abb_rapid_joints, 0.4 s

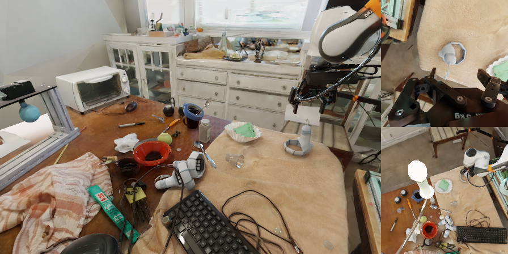R joints -30 -11 -6 -149 -7 136 39, 332 -252 185, -8 -2 -100, 93 35 -8, 87. Camera 380 537 516, 45 -73 -51, -86 -52 -1
MoveAbsJ [-29.9,-11.0,-5.7,-149.0,-7.3,136.5,38.7], vmax, fine, tool0;
g_MoveTo 87.4;

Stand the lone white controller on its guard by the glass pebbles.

MoveAbsJ [-30.2,-9.4,-5.9,-150.7,-7.4,140.2,39.1], vmax, fine, tool0;
g_MoveTo 87.6;
